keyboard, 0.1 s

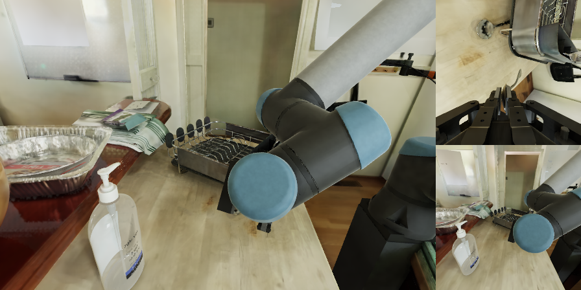R 135 339 406, 29 65 70, 25 -76 60, 6. Camera 474, 1 44 90, 100 -3 0

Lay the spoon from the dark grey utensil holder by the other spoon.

> f9 x6
